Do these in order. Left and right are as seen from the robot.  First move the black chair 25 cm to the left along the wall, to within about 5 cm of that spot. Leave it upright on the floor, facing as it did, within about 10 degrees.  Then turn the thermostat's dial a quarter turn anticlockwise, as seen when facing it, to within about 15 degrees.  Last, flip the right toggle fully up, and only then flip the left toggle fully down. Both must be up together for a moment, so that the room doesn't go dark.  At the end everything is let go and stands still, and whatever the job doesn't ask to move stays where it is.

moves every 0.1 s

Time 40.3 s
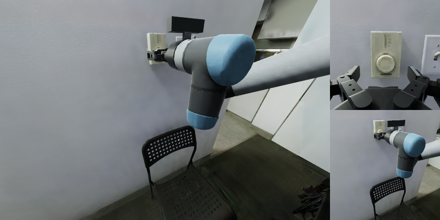C531 R495507365458500591591499542085

R499501505500500500473
R498501507500500500473
R497501508
R497501508500499500484
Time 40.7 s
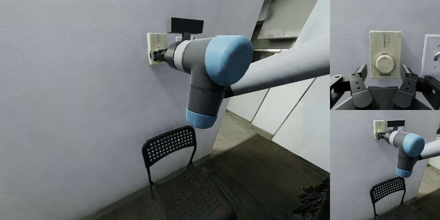C531 R495507367458500591591500542059

R497501508
R497501508
R497501507
R497500507
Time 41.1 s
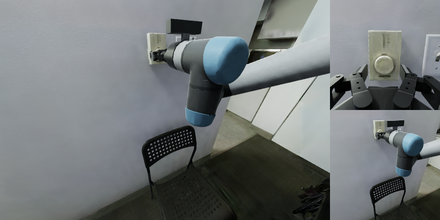C531 R495507369457500590590500543058

R498500506
R498500505
R498501505
R498501504
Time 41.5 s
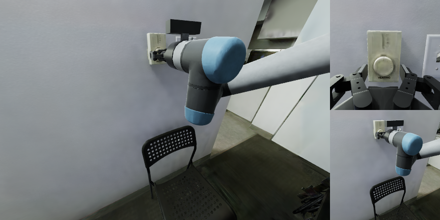C531 R494507370457499590590500543058

R498501504
R498501504
R498501504
R498501504
